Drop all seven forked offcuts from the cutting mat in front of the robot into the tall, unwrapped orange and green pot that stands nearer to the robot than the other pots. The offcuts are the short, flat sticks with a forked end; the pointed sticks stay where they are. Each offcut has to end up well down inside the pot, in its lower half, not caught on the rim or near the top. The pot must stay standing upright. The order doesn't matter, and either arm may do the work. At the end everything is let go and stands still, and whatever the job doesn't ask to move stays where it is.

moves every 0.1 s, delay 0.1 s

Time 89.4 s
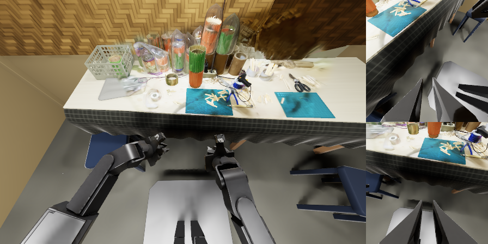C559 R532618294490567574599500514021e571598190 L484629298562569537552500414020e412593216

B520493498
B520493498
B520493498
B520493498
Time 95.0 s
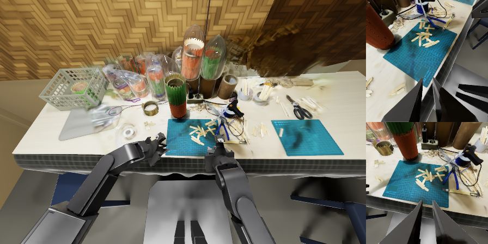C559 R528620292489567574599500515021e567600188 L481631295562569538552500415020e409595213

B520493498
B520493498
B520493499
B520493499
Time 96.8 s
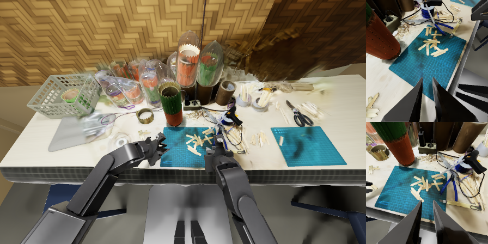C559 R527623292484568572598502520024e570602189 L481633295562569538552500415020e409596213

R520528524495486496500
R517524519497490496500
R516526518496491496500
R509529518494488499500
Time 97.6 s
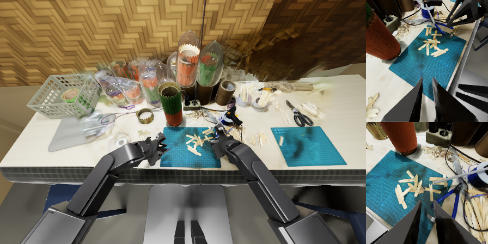C559 R534637305467574558587501549026e591602211 L481633295562569538552500415020e409596213

R503515507498497499500
R500514503
R498513503
R498513505
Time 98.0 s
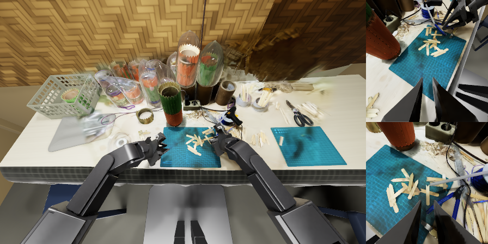C559 R536643309465576556585500553026e593602216 L481633295562569538552500415020e409596213

R498511504
R496510504
R496507502
R496507503
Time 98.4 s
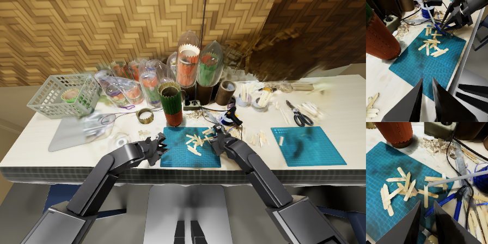C559 R536646310466576555585500553026e593602217 L481633295562569538552500415020e409596213

R495508503
R496508503
R495505502
R494503501
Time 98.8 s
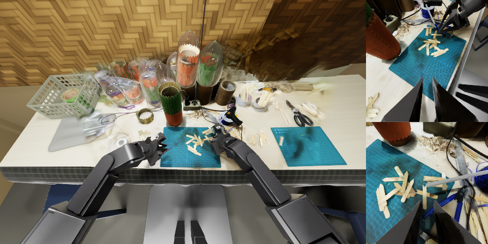C559 R536647311466576555585500553026e593602218 L481633295562569538552500415020e409596213

R494502501
R494502501
R494502501
R495502501
R497501500
hold
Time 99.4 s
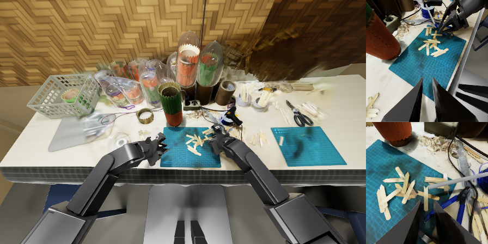C559 R535648312466576555585500553026e592603219 L481633295562569538552500415020e409596213

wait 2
R498503500
R496505500500499499500
R496507500
R497507502
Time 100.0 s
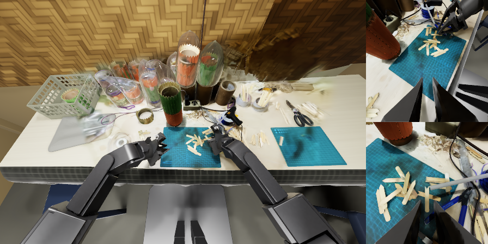C559 R534649312466577554584500554026e592603219 L481633295562569538552500415020e409596213

R500506502
R500506500
R500505500
R500505499
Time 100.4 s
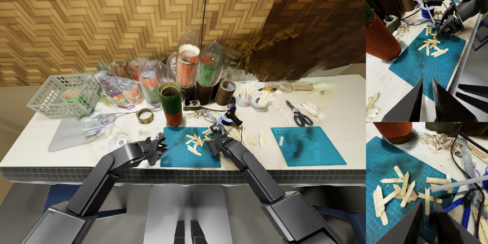C559 R534651312466576555584500554026e591603220 L481633295562569538552500415020e409596213

R500505500
R500505500
R500505500
R500505500
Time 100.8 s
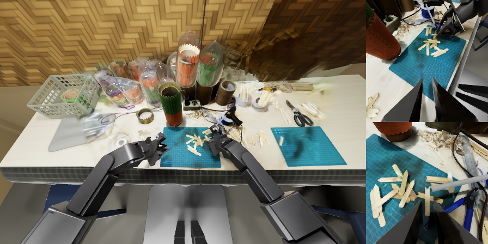C559 R534652312466577554584500554026e591603220 L481633295562569538552500415020e409596213

R500505500
R500500500
R500500500500500500500
hold
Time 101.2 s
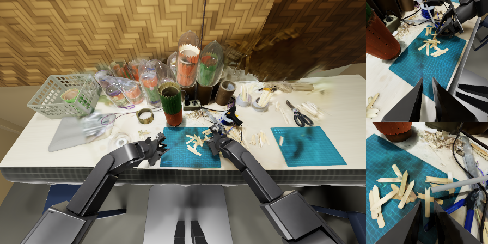C559 R534653312466576555584499554026e591603221 L481633295562569538552500415020e409596213

hold
R501501499500500500474
R500501499500500500474
R501501499500500500488
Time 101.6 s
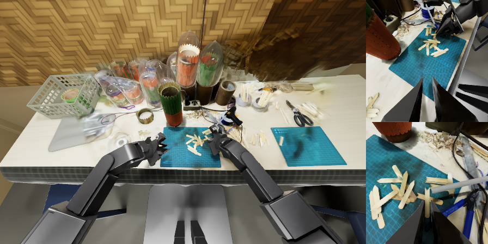C559 R534652313465576555584499554010e591603221 L481633295562569538552500415020e409596213

R500501499500500500494
R501501499500500500494
R500501499500500500494
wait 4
R502497497
R504493494
R508487488
R509479485
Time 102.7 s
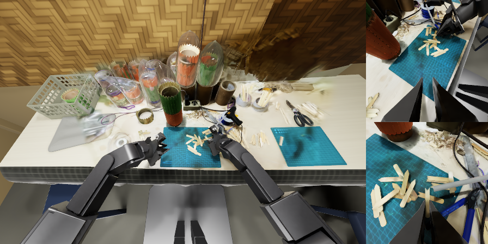C559 R533652311465577554584500554008e591603219 L481633295562569538552500415020e409596213

R514466484
R517457485
R507443494504499501494
R497435502505497502494
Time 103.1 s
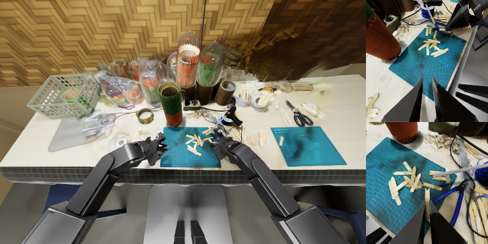C559 R537642303465578552584501554008e595601214 L481633295562569538552500415020e409596213

R486432514507496504494
R482433522508496503494
R477436527508496503494
R469438526507496505494
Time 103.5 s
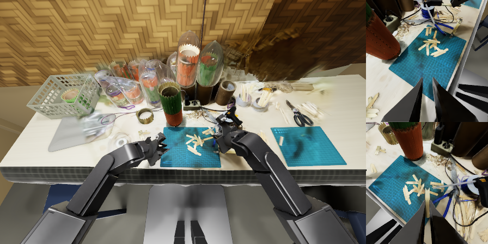C559 R532623310463576553581500558008e594604222 L479635297562569538553500415020e408599214

R464441525506496505494
R465442526506495505494
R467443527506495505494
R468445528506496504494
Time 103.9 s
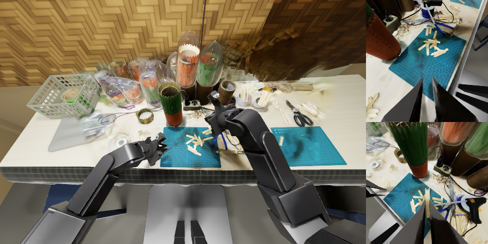C559 R520603320457573554578500562008e585606241 L479635297562569538553500415020e408599214

R464452530505495505494e480489561
R461460533504495505494e482484561
R467480532502496501494
R468493527501497501494
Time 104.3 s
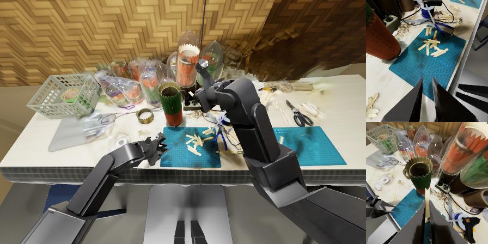C559 R508586330451566557575499566008e577603261 L479635297562569538553500415020e408599214

R469501523500497501494
R480502516e495490522
R482501516e498488522
R482503515501498500494
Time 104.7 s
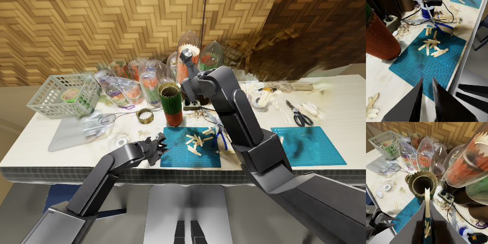C559 R496581337448564556573500568008e571597270 L481633295562569538552500415020e409596213

R484507516
R487506511
R486502508500498500494
R489501509e499493512
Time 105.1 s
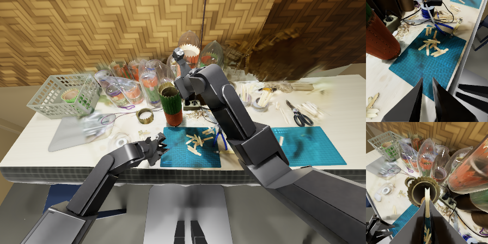C559 R491582342447564556572500569008e569595274 L481633295562569538552500415020e409596213

R491502509e501492512
R493503507500499500494
R496503506
R498504504
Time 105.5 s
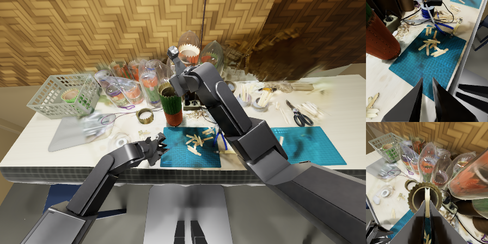C559 R487583345446563556572499570008e568593277 L481633295562569538552500415020e409596213

R495501504
R493500504
R492500504500498501494e500494508
R495499502e502495507
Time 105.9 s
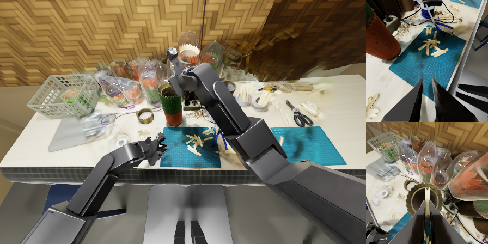C559 R486584346446563556572500570008e567592278 L481633295562569538552500415020e409596213

hold
R502501502
R502501502
R502501502
R502500502
R502500501
